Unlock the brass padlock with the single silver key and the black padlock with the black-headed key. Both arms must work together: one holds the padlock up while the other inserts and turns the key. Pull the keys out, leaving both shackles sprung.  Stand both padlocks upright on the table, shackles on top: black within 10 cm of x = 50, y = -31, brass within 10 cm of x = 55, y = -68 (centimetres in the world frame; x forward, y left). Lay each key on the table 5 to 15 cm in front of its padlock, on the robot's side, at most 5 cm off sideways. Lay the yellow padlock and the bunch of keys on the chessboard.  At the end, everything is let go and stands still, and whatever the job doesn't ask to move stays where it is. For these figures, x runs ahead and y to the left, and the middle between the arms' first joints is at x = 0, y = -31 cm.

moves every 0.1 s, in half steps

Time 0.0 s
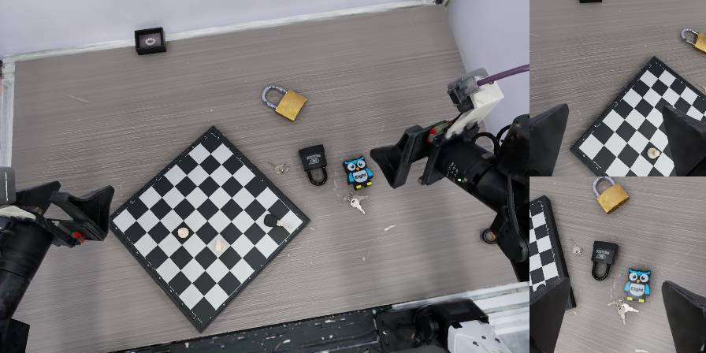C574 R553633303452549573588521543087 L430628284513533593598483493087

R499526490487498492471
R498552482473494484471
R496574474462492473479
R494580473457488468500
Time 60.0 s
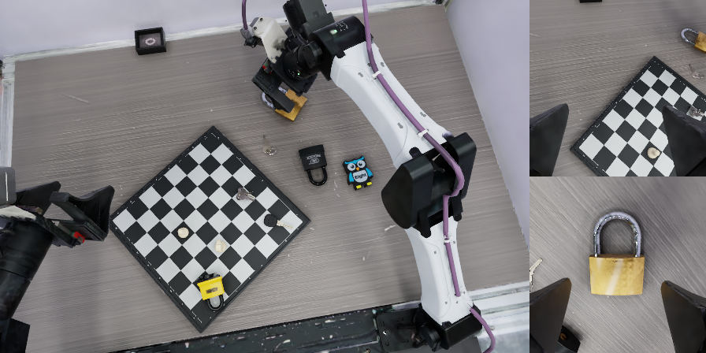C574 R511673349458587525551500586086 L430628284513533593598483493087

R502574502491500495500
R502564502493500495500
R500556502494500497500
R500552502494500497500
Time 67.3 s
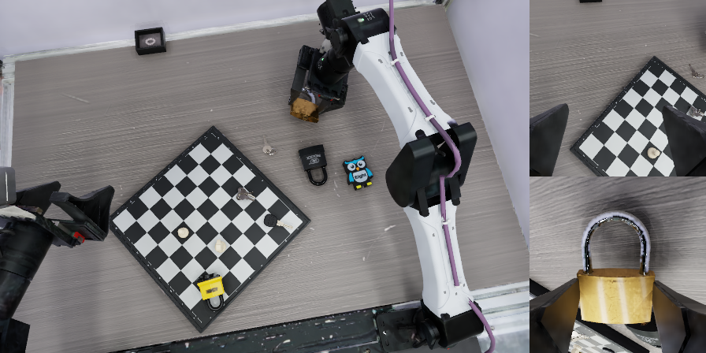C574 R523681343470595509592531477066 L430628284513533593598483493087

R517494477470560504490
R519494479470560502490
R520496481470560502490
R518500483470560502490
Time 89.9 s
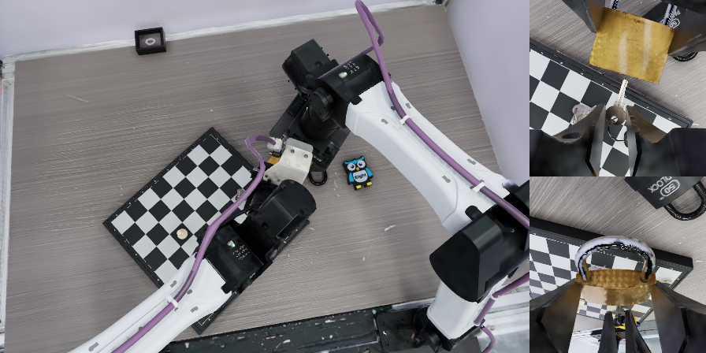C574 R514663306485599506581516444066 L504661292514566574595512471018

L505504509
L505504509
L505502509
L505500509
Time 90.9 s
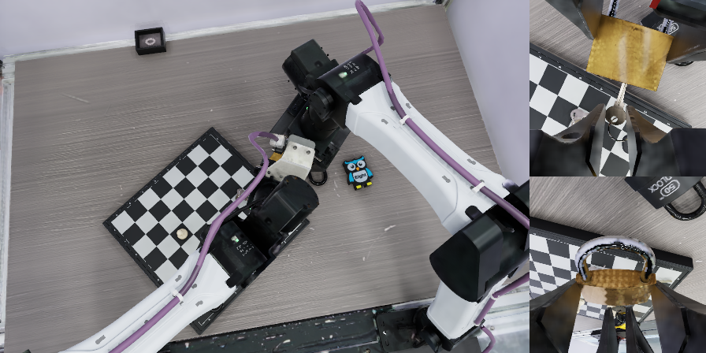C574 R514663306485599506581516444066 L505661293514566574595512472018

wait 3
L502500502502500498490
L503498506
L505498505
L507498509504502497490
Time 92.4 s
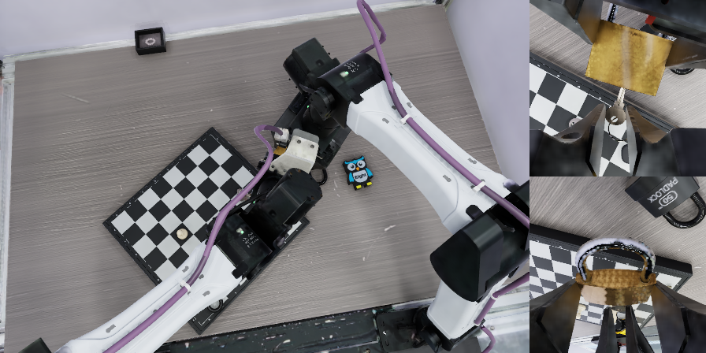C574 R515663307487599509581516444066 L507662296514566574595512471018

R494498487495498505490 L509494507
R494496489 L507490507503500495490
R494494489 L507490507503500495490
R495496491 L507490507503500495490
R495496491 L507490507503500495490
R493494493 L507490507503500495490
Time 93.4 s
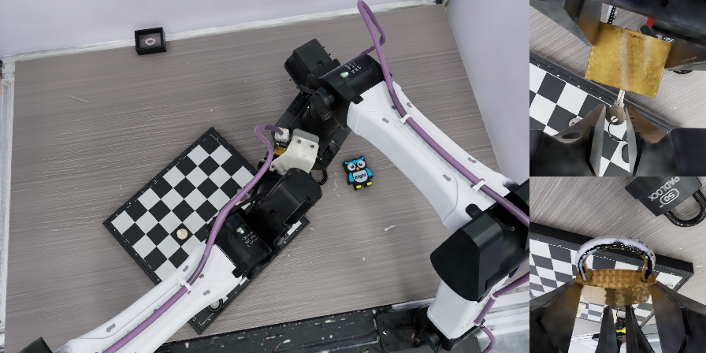C574 R514663307485599508581517444066 L507662296514566574595513471018

R495494495 L507492507
R495496495 L507492507
R497496494 L507492505
R497496496 L507492505
R497496496 L505492505
R497496496 L505492505
R497496496 L505494505
R497496496 L505494505
R497496496 L505494505
R497496496 L505494503
R497496496 L505494503
R498496498 L505494503
R500496498 L505494503
R500496498 L505494503
R500496498 L505496503
L505496503
L505496503
L505496503
L504496501
L504496501
L504496501
L504496501
L504496501
L504496501
L499496494504500499490
L495496491504498501490
L492498485505498503490
L494498485
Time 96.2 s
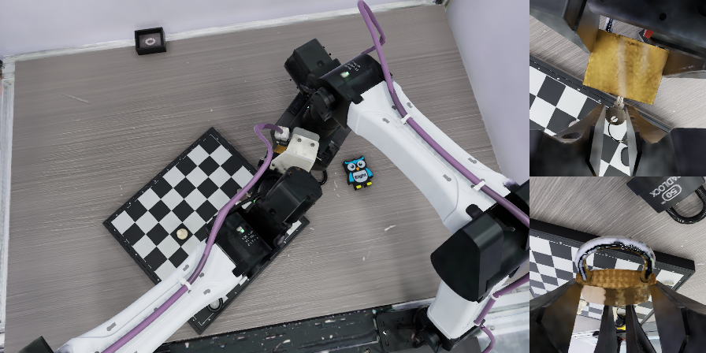C574 R514663307484598507581517444066 L507661297514565575595512471018

L492500485
L490500489
L491500491
L493500495
L495498497
L498498498
L500498500
hold
hold
L502498498
L502498498
L501498496
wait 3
L496498499
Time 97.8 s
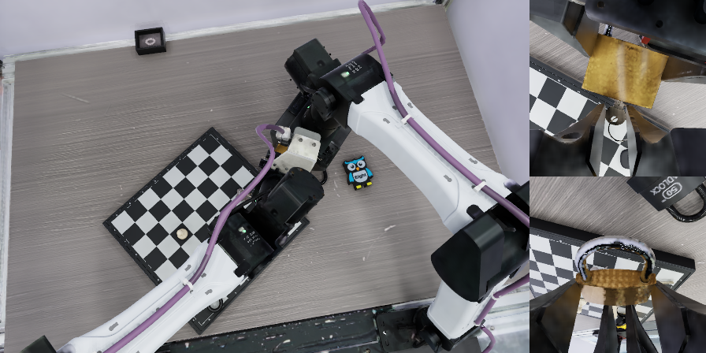C574 R514663306484598507581517444066 L507661297514564576595513472018

L496498499
hold
hold
R501502504
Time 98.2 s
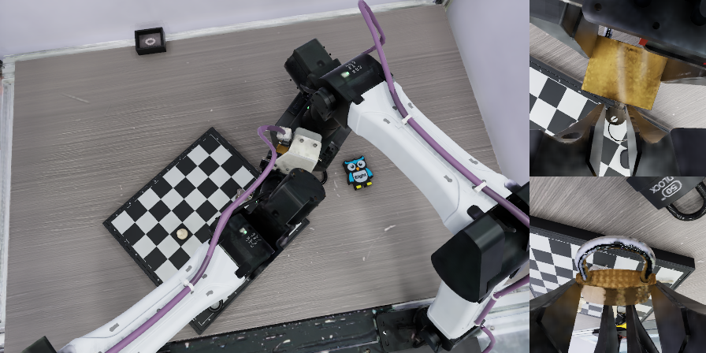C574 R514663306483598506581517444066 L508661297513563576595513472018

R501502504
R501502504 L500502498508498515490
R503502504 L499502496518496528490
R503504504 L500502498526492539490
R503504504 L500502498530492544490
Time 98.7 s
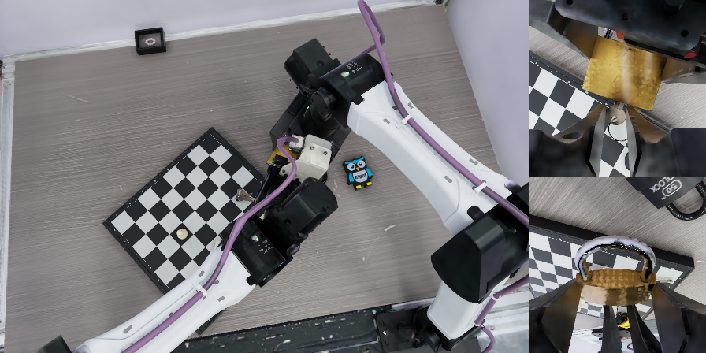C574 R514662306484598506581517444066 L508661297505558581593527476018

R501504504 L500502500531492546490
R501504504 L498502500531492546490
R501504504 L498502500531492546490
R499502504 L498500500531492546490
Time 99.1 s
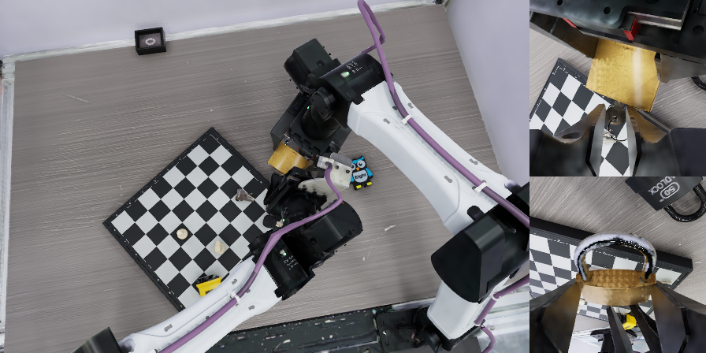C574 R514662306484599507582517445066 L509661297490544589586549485018

R498502502 L496500501523496535490
L496500501513498522490
L496498501506500511490
L496500499
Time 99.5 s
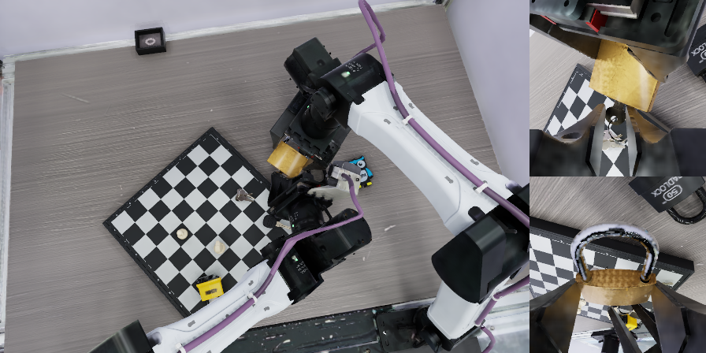C574 R514662307484598508581518445066 L509661297484535592580560491018

R500506498 L497502496
R501506496 L497502496
R501508496 L497504496
R501508496 L497504496
R501508496 L497504496
R501508496 L497504496
R501508496 L497504496
R501508496 L497504496
R501508496 L497504496
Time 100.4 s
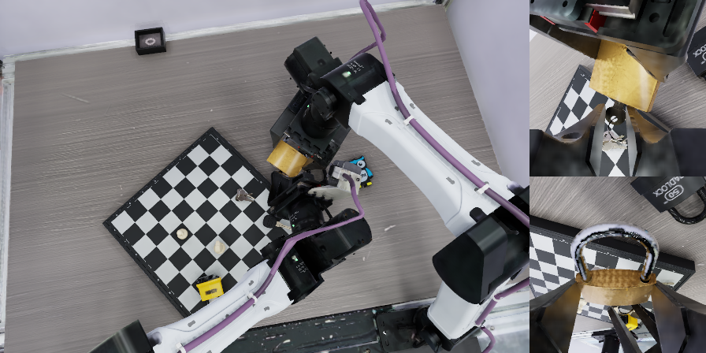C574 R514662307484598509581519445066 L509661297484534593579560492018

R501508496 L497504496490504489490
R501508496 L495504497483506478490
R501508496 L495504497475508467490
R501508496 L497502494468512458490
R499508496 L495502493463512453490
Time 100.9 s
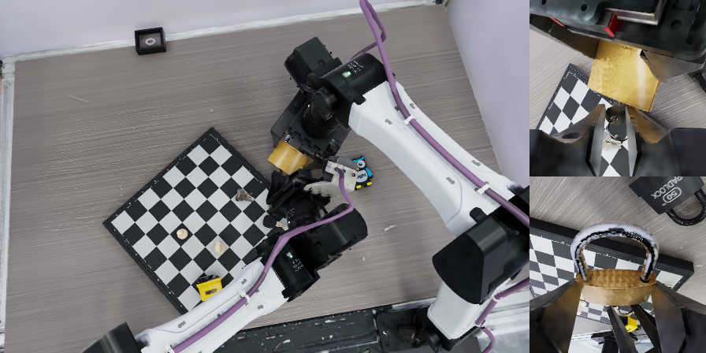C574 R514662307484598510581518445066 L509661298489541591585552487018

R499508494 L493502493461512451490
R499508492 L495502491461512451490
R501508490494500499490 L496504488461512451490
R501508490494500499490 L496504486462506463490
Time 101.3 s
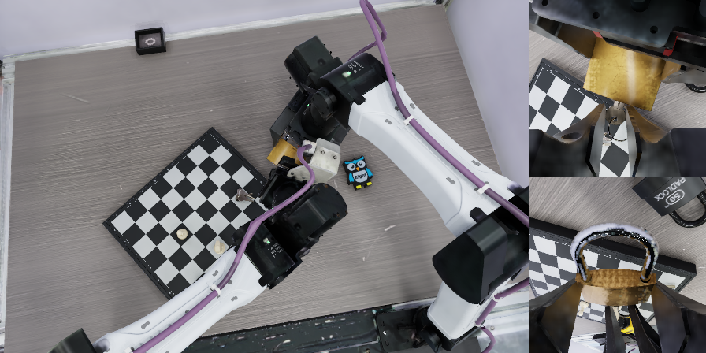C574 R514662308484598510581519445066 L508661299502554584592532477018

R501508490494500499490 L496504484462500473490
R500508488494500499490 L493506477470498484490
R501508490494500499490 L488506471476498489490
R501508492 L484508470485496492490
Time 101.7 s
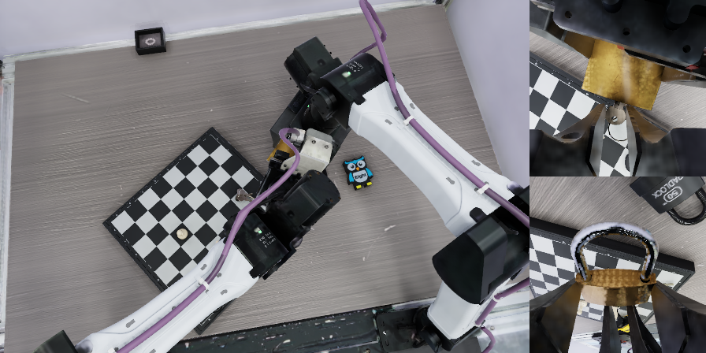C574 R514662307484598509581518445066 L508660298506562579594523475018

R499508494 L479510467487498494490
R499508496 L474510461487498496490
R500506498 L472512457489498495490
R502506502 L467514452490498497490
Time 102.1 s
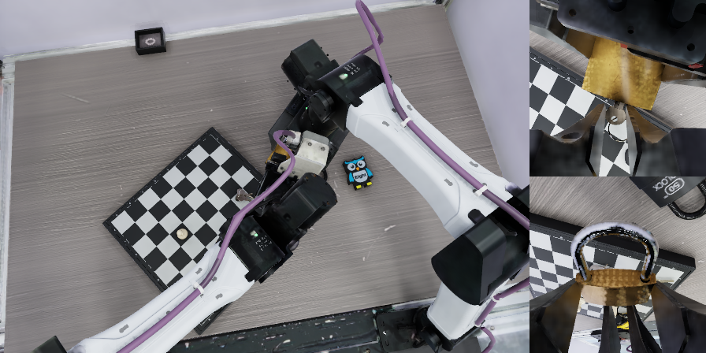C574 R513662306484598507582518445066 L507660297507562578594521475018

R507508505 L466516448490498497490
R509508509 L465518448490498499490
R514508514 L465518454488498502490
R515506518505504493490 L465518454488498502490
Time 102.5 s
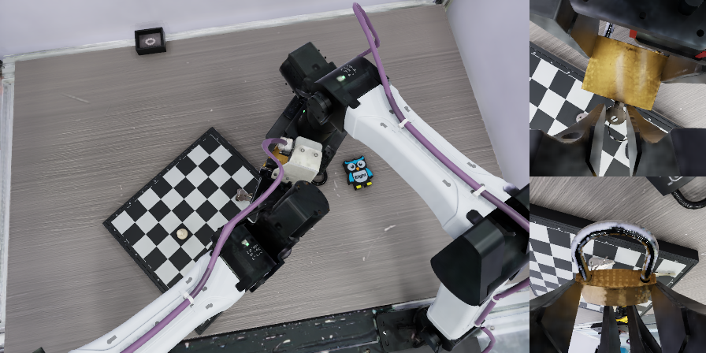C574 R511662304482598504582518445066 L506660295508561579595519475018

R517506522505504495490 L463520455486498504490
R517506522505504495490 L459522451487498506490
R515506520505502495490 L454522448487496508490
R511506519507502495490 L452524444487496508490
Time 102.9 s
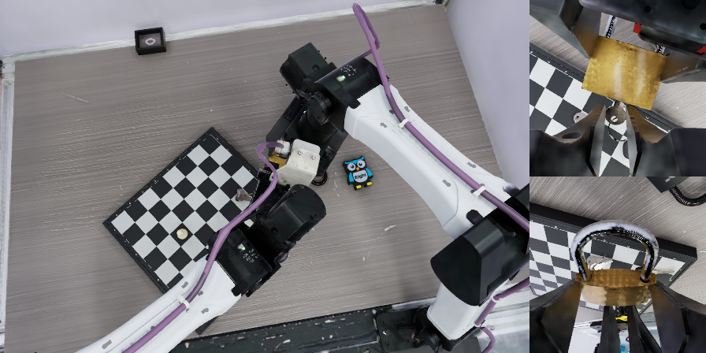C574 R512662303482598503582517445066 L506660294510560579596516475018

R511506521507502495490 L452524446485496510490
R509506521507502495490 L451526450484496512490
R509506521508502497490 L453526454484496514490
R504504518508500497490 L453524456484496514490
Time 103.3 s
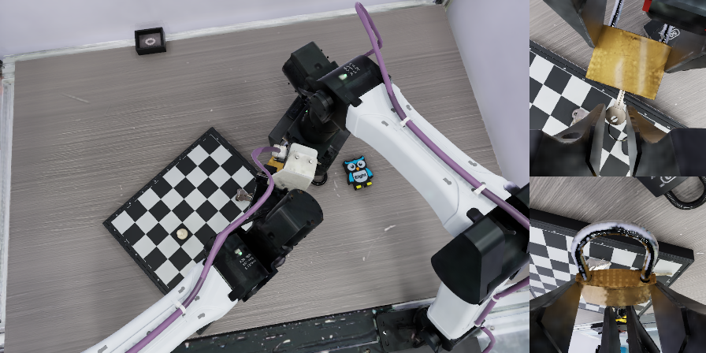C574 R513662304483598503581516444066 L505660292511560579596515475018

R502502514508500497490 L454522458484496514490
R500502512506500497490 L454522458486496514490
R497500506 L458520461486498514490
R491492495 L465530467486498514490
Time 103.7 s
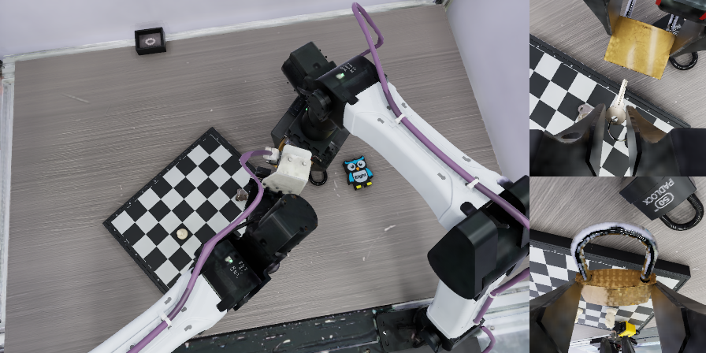C574 R515665307489599507581514443066 L503656291511558581597513477018

R486480486497496510490 L470550470480500519490
R484478486497496510490 L474560473481500521490
R486478486497496510490 L479550479482502519490
R488480488499498508490 L488540486488502514490
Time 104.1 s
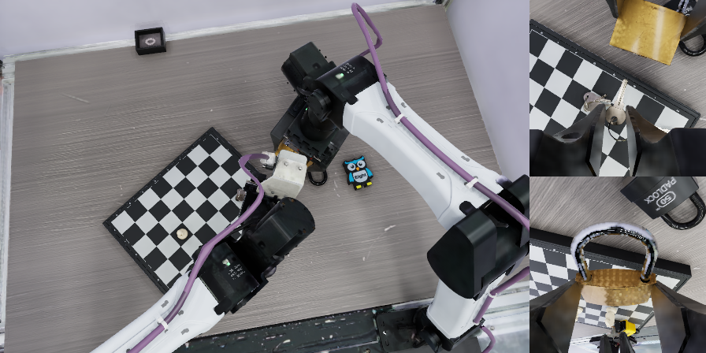C574 R514665307487599506581514444066 L500659288508563578596517477018

R493480491499498506490 L493530491491502509490
R497482494 L497518496495502505490
R497484496 L502506500
R500484498 L504498501
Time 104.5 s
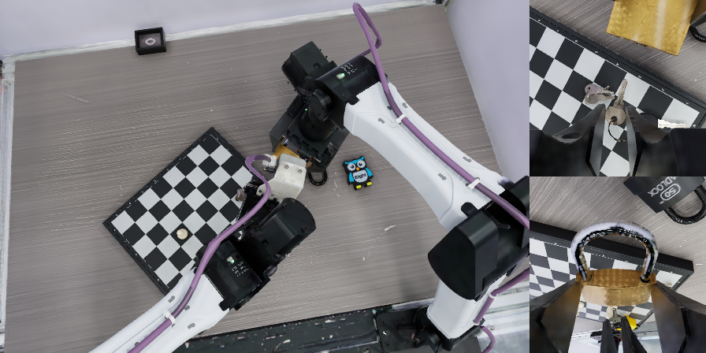C574 R514664306485599506581515444066 L499663287505566575595520476018

R500488500 L505496503
R500492500 L505496503
L505496503
L505496503
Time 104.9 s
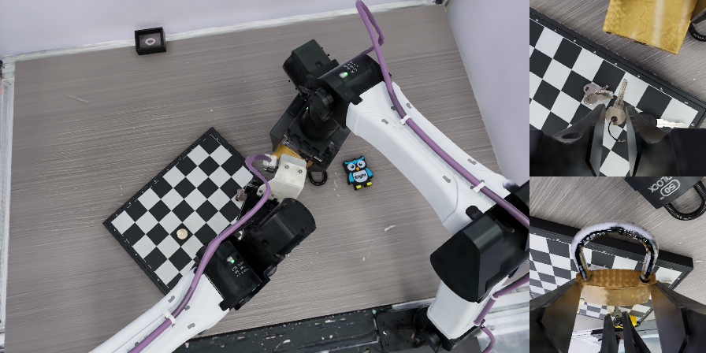C574 R514663306485599506581516444066 L499663287506566575595519476018

L503494504
L503494504
L503494504
L503494504
L503494504
L503494504
L502496502
L502496502
L502496502
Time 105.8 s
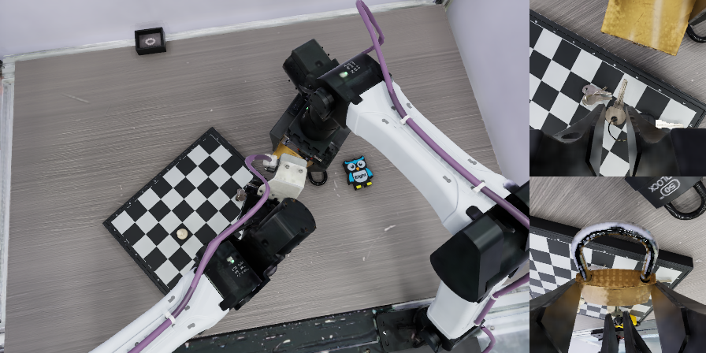C574 R514662306485599506581516444066 L500663287506566575595519476018

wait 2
R521506517513500490490
R541510535526500482490
R560512552539500474490
R573514560546500469490
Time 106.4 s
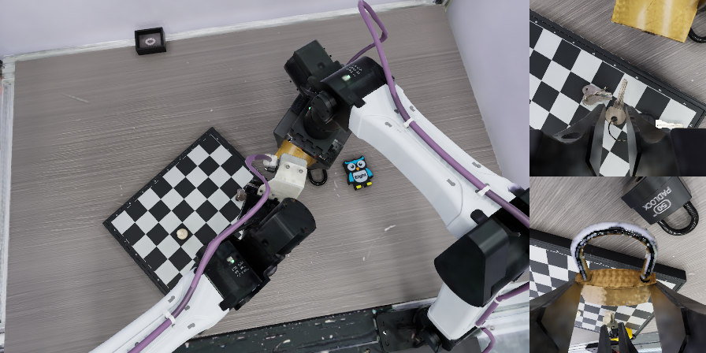C574 R517663308491598515583516447066 L500663287506566575595519475018

R580514568550502467490
R581516575552502466490
R586518581554504464490
R589516587554504464490
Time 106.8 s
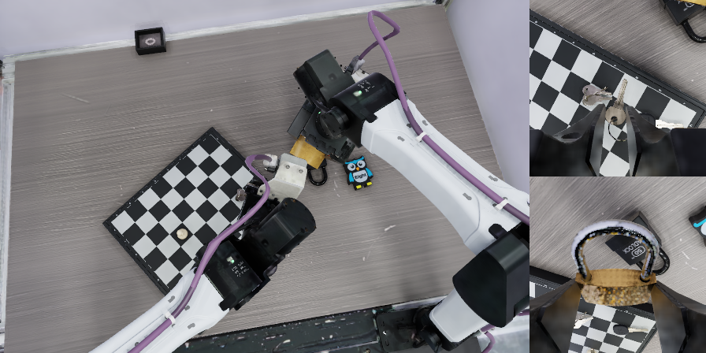C574 R527665315503594534586514452066 L500663287506566575595519475018

R587514589558504464490
R585508591560504463490
R585506591561504463490
R586500593561506463490
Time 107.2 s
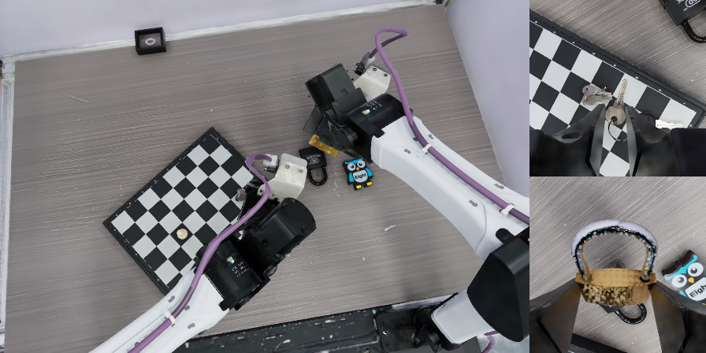C574 R537670322515584552589511456066 L500663287506566575595519475018

R586496597563506463490
R589492599566508465490
R589488599568508464490
R588484597570508464490
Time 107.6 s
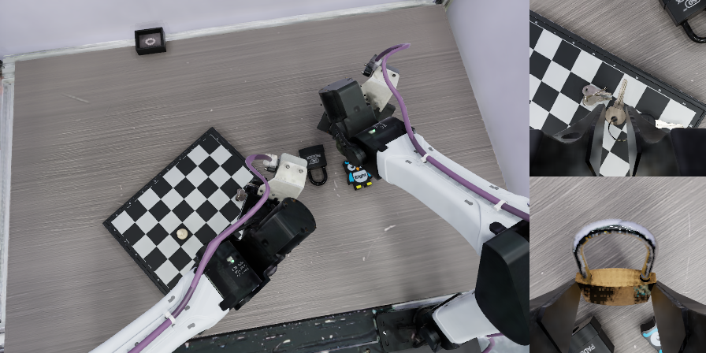C574 R547675330525569568592506461066 L500662287507566575595519476018

R586478597572508464490
R584474597572510466490
R584478593572510466490
R581488586566512469490
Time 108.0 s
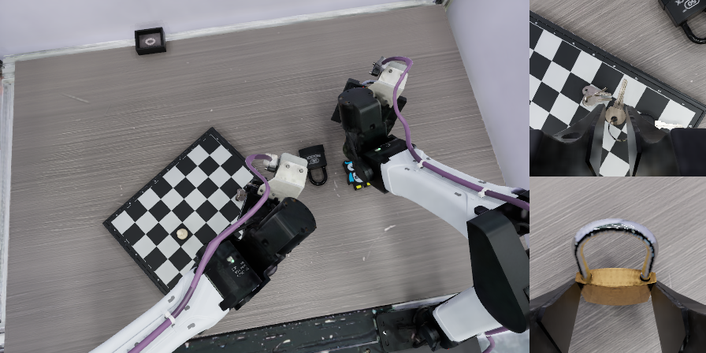C574 R556675341531545584594502465066 L500662287507565575595519476018

R567492563555512474490
R560488550546512481490
R550478543543512488490
R549482536537512493490
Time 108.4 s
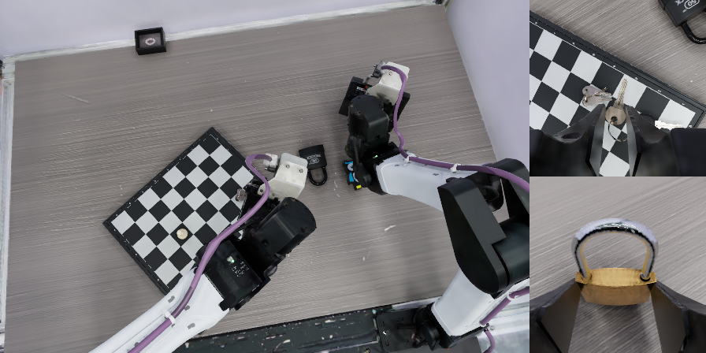C574 R561677348533531589594498465066 L500662287507565575595519476018

R548494526529512494490
R545500516523512495490
R536498509520510497490
R531500506518510499490
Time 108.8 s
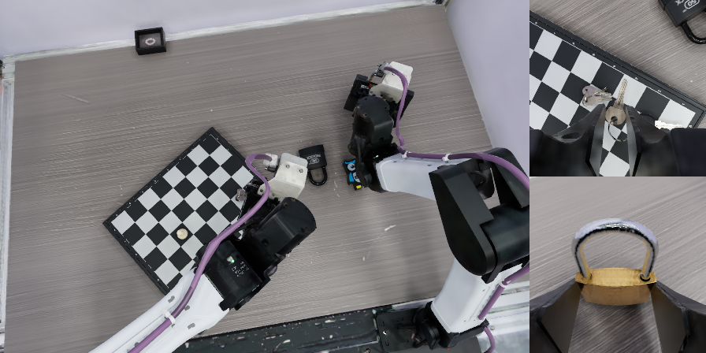C574 R565677351536523591593497464066 L500662287507565575595519476018

R529506506516510502490
R531512504514510502490
R531518504512510502490
R529512504512508502490
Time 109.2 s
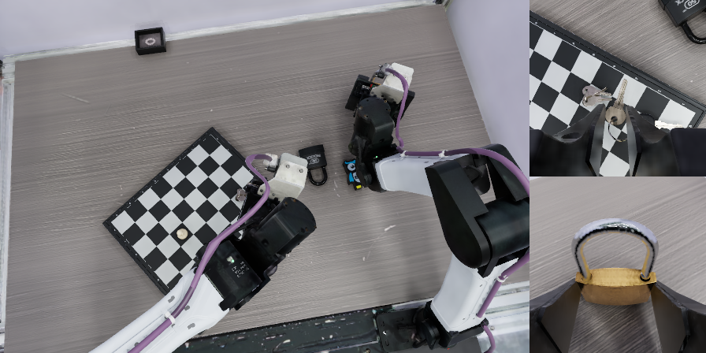C574 R566679352536521591593498463066 L500662287507565575595519476018

R525508503512508502490
R522508501510508501490
R520506499508506501490
R520506499508506501490
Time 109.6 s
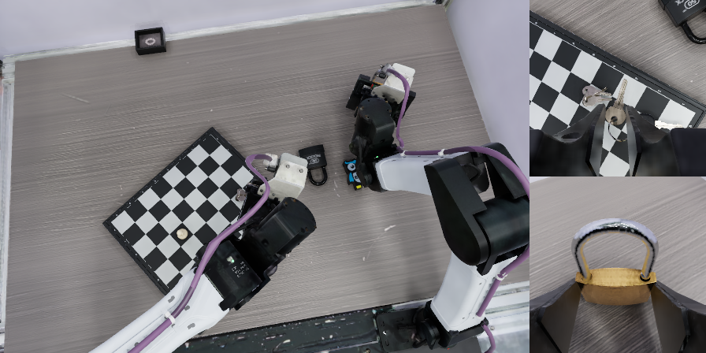C574 R566679352537520591593498463066 L500662287507565575595519476018

R520506499508506501490
R518506498508506501490
R514506496506506501490
R509506495
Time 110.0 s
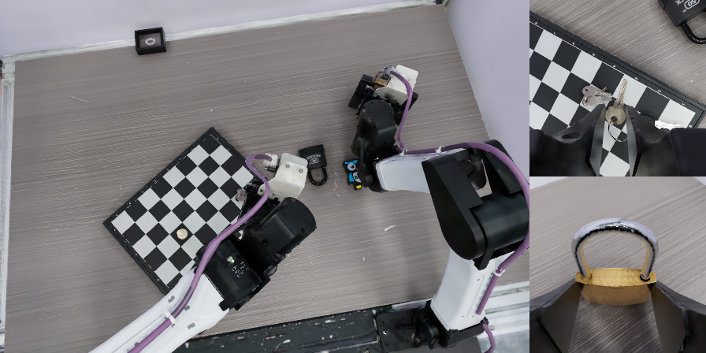C574 R568679353538517591592500462066 L500662287507565575595519476018

R507504493
R505504495
R505504495
R502504498
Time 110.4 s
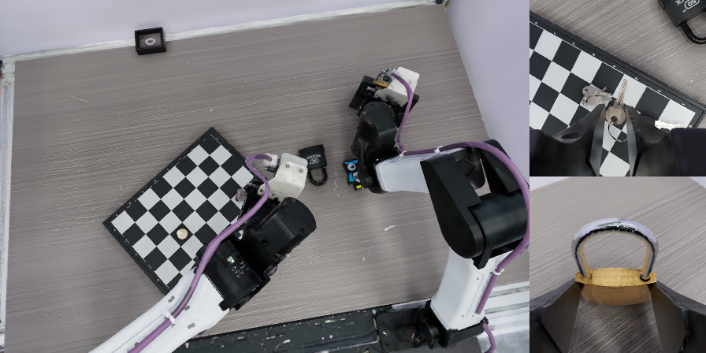C574 R569679353539516591592501460066 L500662287507565575595519476018

R502504498
R500504498
R500504498
R500504498
R500504498
R500504498
R500504498
R500504498
hold
R500504498498500500521
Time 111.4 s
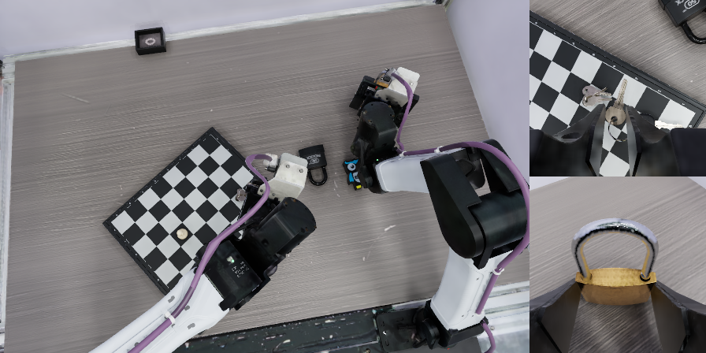C574 R569679353539516590592501460066 L500662287507565575595519476018

R500504498498500500521
R500504500498500500520
hold
hold
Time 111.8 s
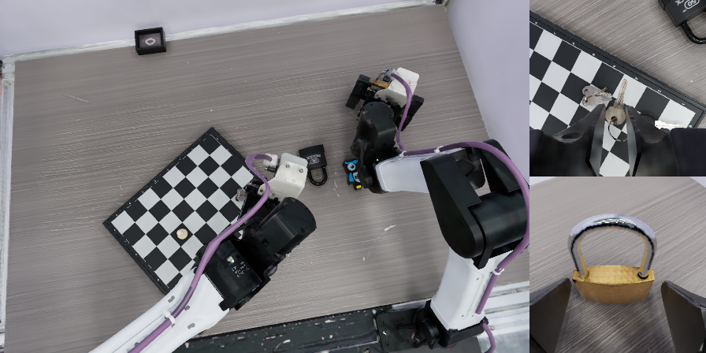C574 R569680352540517590591499459086 L500662287507565575595519476018

R496498503
R496498503
R496496503
R496498503
R496498503
R496496503
R496498503
R496498503
R498498502
R496498503
R498498502
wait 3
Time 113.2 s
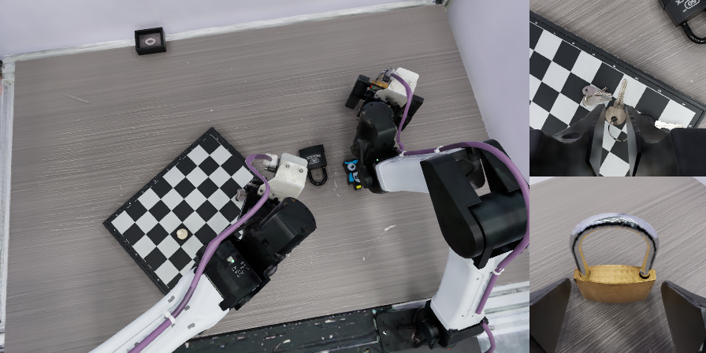C574 R569680352540518590592500460086 L500662287507565575595519476018

hold
R497486476
R493476452
R496470426497496496500
R496456414497492496500
R495452418497490496500
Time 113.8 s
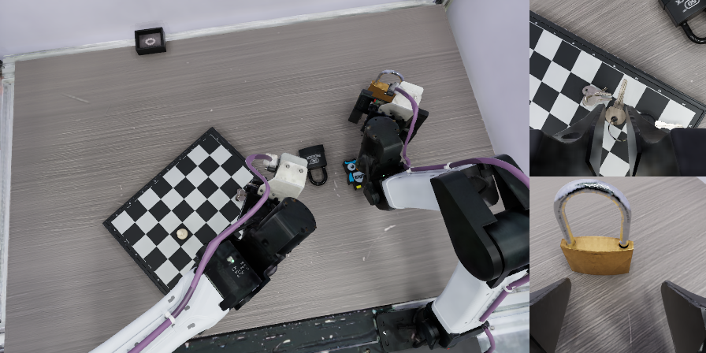C574 R570678342538520590592498462086 L500662287507565575595519476018

R497462422488482490500
R497476424475474483500
R499490421464464477500
R499498419460460473500
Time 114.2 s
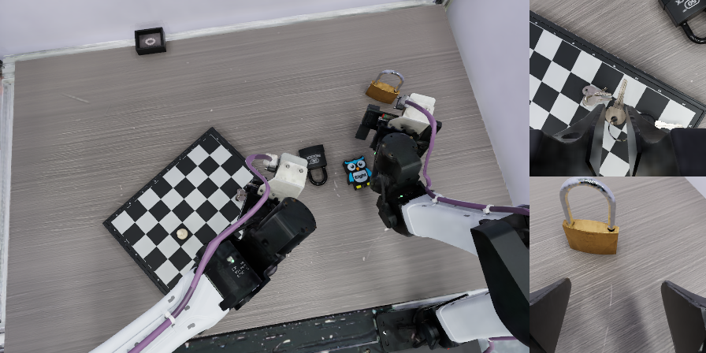C574 R570671331529524593596493472086 L500662287507565575595519476018

R502508415455456470500
R508520412451456468500
R511526408449456467500 L495476493500502500490
R511528408449456467500 L490450483502504498490
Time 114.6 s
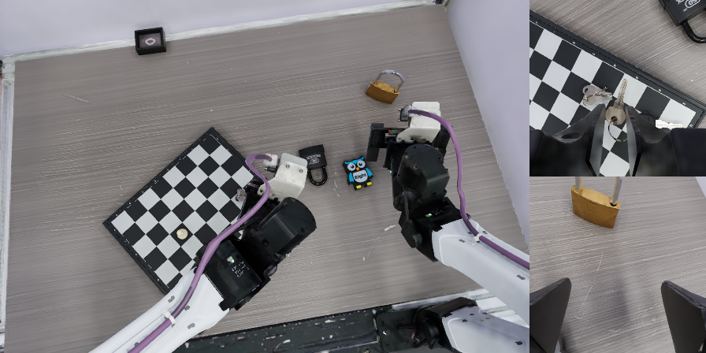C574 R571667321515536592598480492086 L500662287506566575595519475018

R510532412451458468500 L489422477501508496490
R511538418453462470500 L490396473505510493490
R512540424456466472500 L496382472505514489490
R507540436462472477500 L498412474503514492490
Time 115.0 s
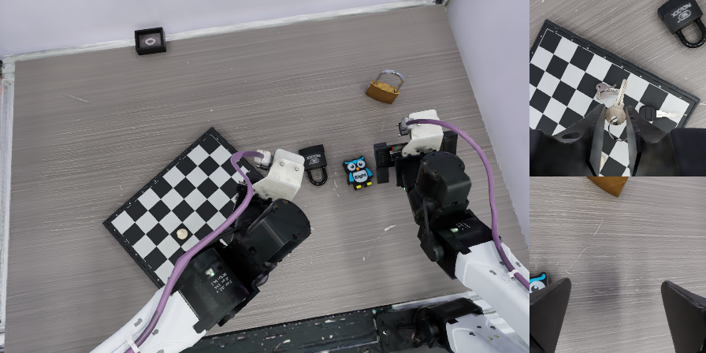C574 R572667312505549587595471511086 L498648285510563577595517474018

R510534440465474479500 L509426475499516496490
R510526442469474480500 L517432477498516498490
R514518440469472480500 L527422480497518496490
R509510452475476483500 L524436483497516496490
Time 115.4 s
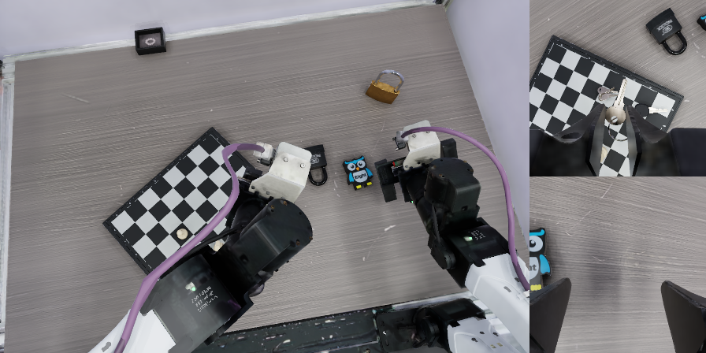C574 R574670304500559580591466525086 L500635284515561578594515470018

R509508452475474483500 L535450493497516496490
R509506452473472484500 L549464503496518499490
R511500450473470482500 L569460515496520499490
R509492462480476485500 L562478513496516499490
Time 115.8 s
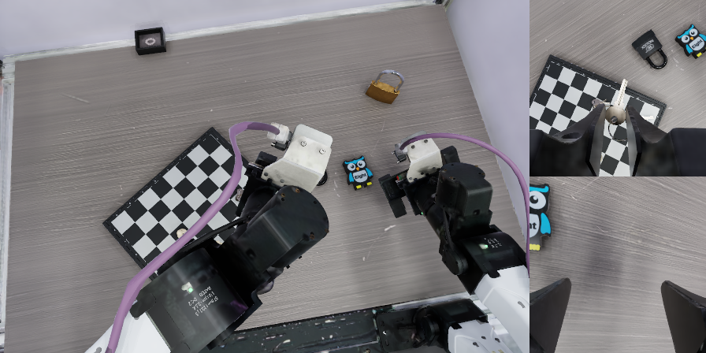C574 R576670298497568573586464537086 L507625286521558578593512466018

R507494461480474485500 L565500517494516501490
R510500456476474485500 L568514523494518501490
R515498451473470484500 L584510535496520499490
R513496460480474487500 L573512528498518498490
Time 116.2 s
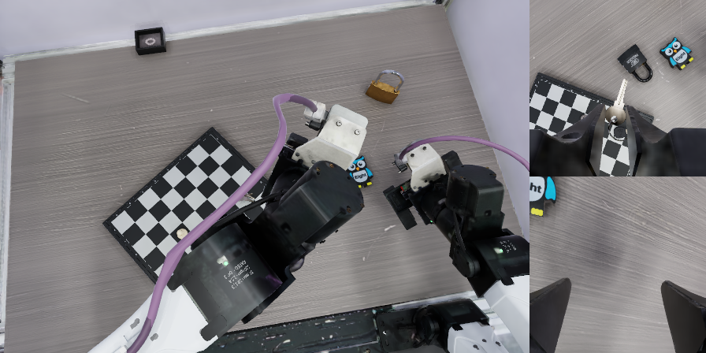C574 R579670292494575566580464548086 L516624291526559577591511461018

R512496458480472487500 L571518530497516496490
R512498456478472485500 L571520534499518496490
R517496451473470484500 L585518547501518492490
R513494460478474487500 L574520538501516494490
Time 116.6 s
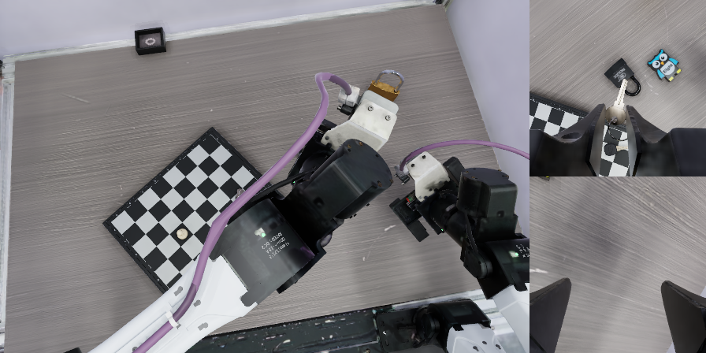C574 R581669287493581559573464558086 L525626297530559575589511456018

R514496458478472487500 L576528540501518492490
R516498455476470487500 L577528542503518490490
R522496453474468485500 L586524553504518487490
R517496461478472489500 L571522547504516487490
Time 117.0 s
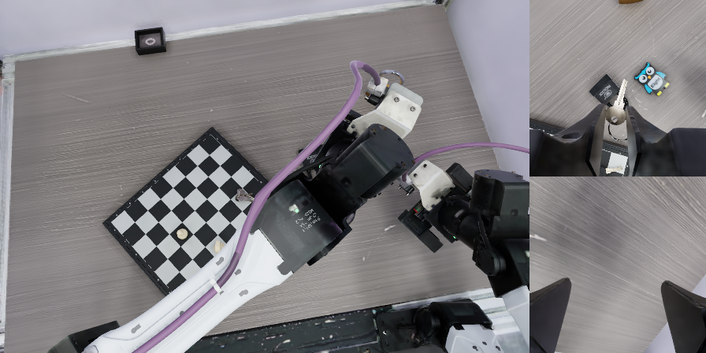C574 R585669282493586551565466567086 L535631302535558573587510451018

R519498461476470489500 L567532547505516489490
R520500459474468489500 L563538548503516490490
R526498458472468488500 L573536558506516487490
R519498465476470489500 L563530550504514487490
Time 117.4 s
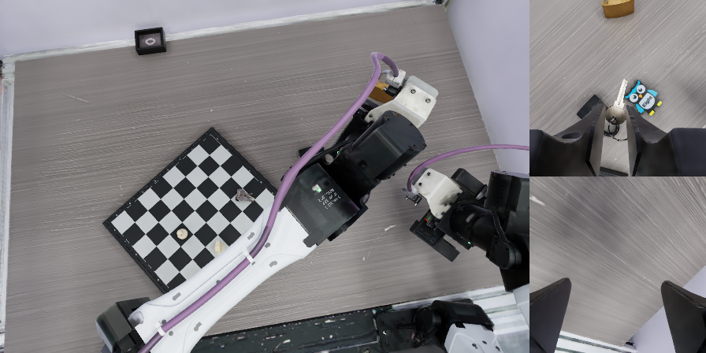C574 R590668278494590542557469576086 L544637308540557572584508447018

R520500471474468489500 L559542544505516489490
R527502474474468489500 L558546542505516489490
R535500477472468490500 L566548551506518485490
R527498480477472491500 L557540545506516487490
